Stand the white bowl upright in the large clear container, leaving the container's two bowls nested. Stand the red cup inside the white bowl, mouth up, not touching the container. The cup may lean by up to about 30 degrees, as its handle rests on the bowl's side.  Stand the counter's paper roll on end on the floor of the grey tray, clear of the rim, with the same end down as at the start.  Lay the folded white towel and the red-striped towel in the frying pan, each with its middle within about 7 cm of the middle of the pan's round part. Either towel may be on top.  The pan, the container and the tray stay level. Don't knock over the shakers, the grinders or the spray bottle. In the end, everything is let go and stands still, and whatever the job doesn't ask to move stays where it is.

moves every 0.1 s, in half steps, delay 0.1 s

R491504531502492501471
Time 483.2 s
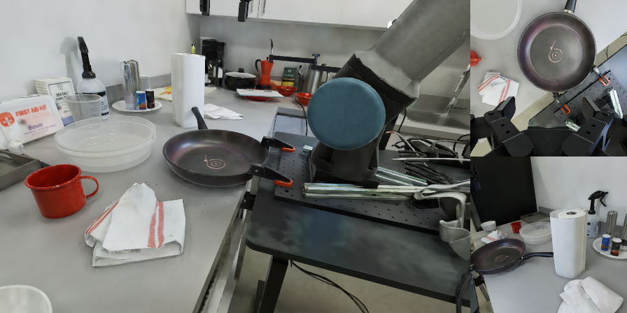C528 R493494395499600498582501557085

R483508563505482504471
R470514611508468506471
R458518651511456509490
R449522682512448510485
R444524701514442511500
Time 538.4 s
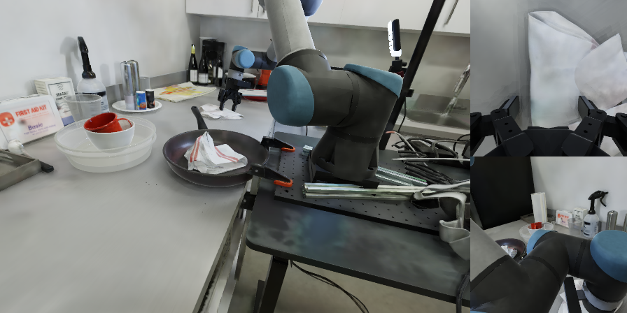C528 R497586544485598488425481436068

R498500499500500500460
R498500499500500500460
R500502497500500500465
R500502497500500500465
R500502497500500500475
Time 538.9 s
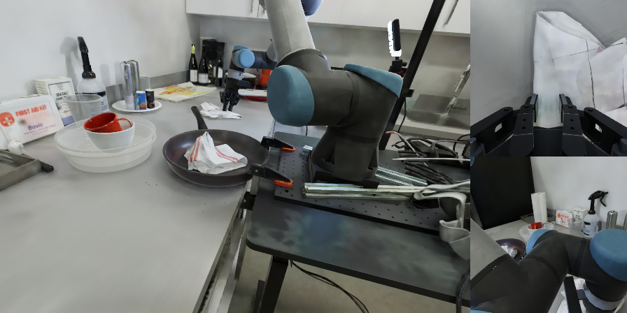C528 R497586544485598488425481436026

R500502497500500500475
R498502499498500499475
hold
hold
hold
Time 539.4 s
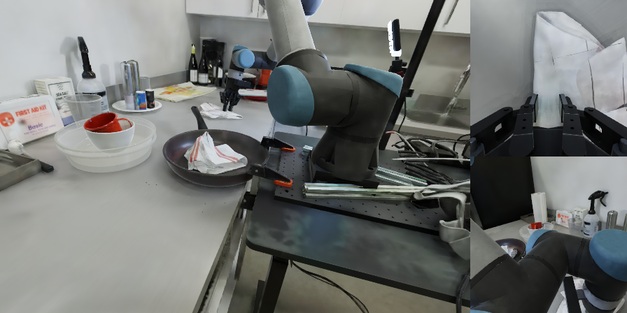C528 R497586544485598488425481436026

hold
hold
hold
hold
hold
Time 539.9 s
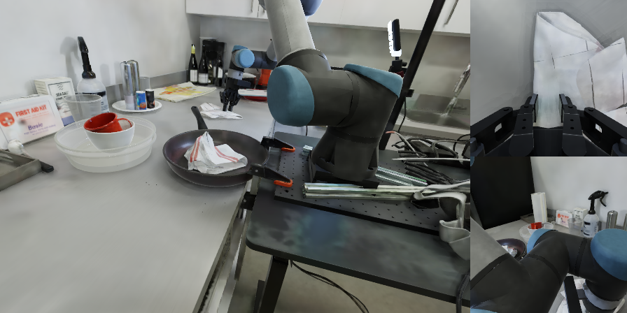C528 R497586544486598488425481436026

hold
hold
hold
hold
hold
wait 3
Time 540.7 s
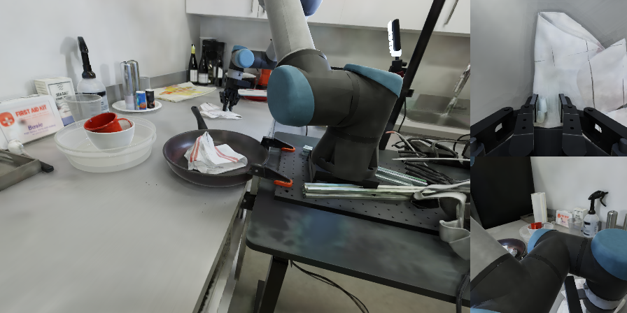C528 R497586544486598488425481436025

hold
hold
R501504498
R501506498
R501506498
R501506498
R500508497
R500508497
R500508497
R500508497
R501508496
R501510496
R501510496
R501510496
R500500500
hold
R500498500
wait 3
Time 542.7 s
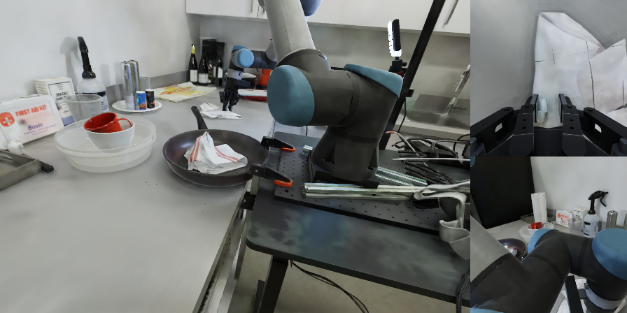C528 R497586544486598488425481436025

hold
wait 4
R501500498500500500540
R501500498500500500540
R501498498500500500540
R501496498500500500540
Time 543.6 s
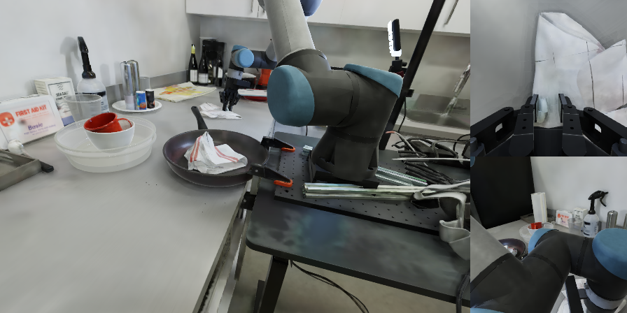C528 R497586544486598488425481436029

R501494498500500500540
R501494498500500500527
R500494497502502501514
R498492496502502501511
R497492495
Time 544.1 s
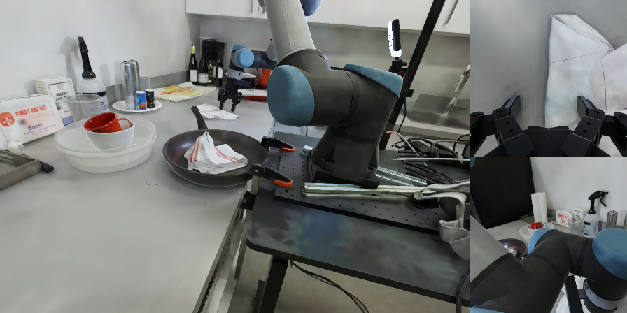C528 R497586544486598487425481436073

R497492495502504501500
R497492495
R497492495500504500500
R495492493500504500500
R497492495
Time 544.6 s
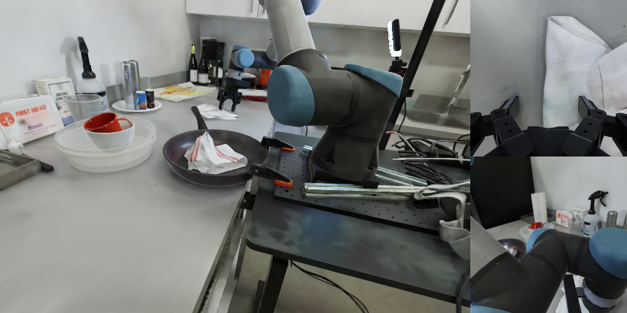C528 R497586543485598488424481438075

R497492495502504501500
R497494495
R495496496502504501500
R495496496
R495496496500504500500
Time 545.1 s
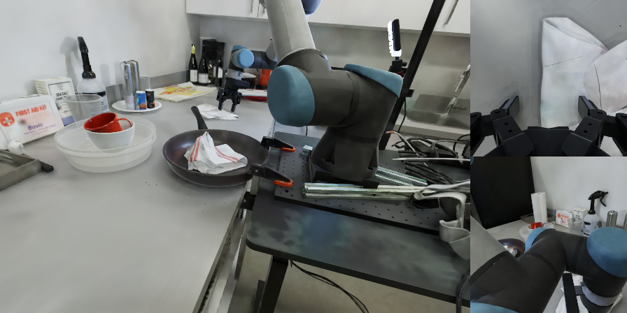C528 R496586542485598488423481439075

R495496493500504500500
R495496493500504500500
R495496493502504501500
R495496496
R497498497
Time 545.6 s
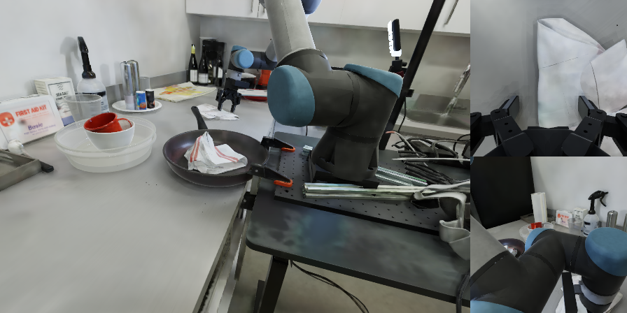C528 R496586541485598488422481441075

R497498500
R499500502
R499500502
R500502500
R500504500
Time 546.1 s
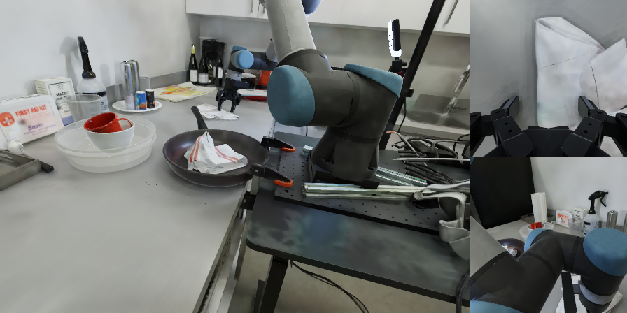C528 R495586541485598489421481441075

R500506500
R500508500
R500510500
R500508497
R500506497
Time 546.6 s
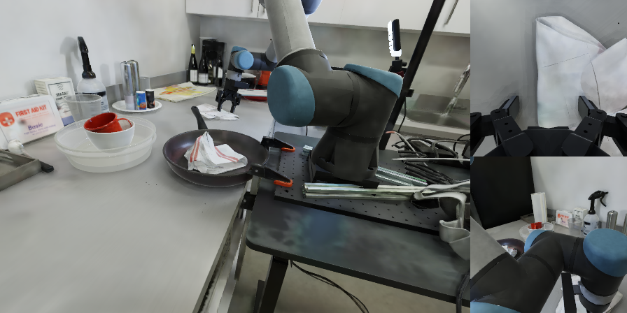C528 R495587541484598489421481441075

R500506497
R500504497
R500504500
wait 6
R498500499
R497500497
R494500498
R493498497
R493498497
R491498495
R491498495
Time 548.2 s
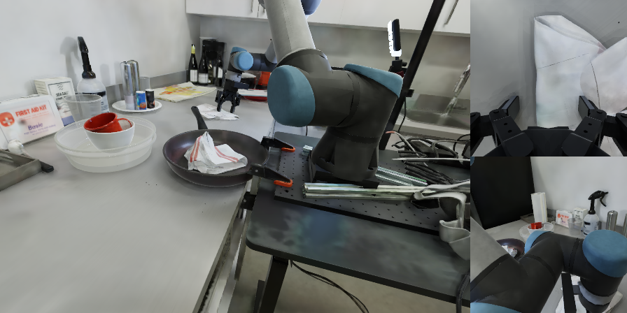C528 R495588541484598489421481441075

R491496495
R491496495
R491496495
R491498495
R490498497
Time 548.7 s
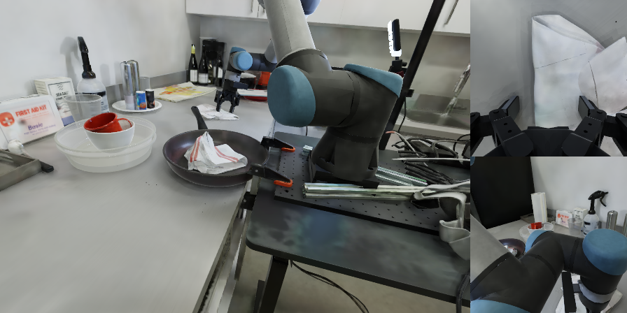C528 R494588540484598489421481441075

R490498497
R490498497
R490498497
R490498497
R490498497
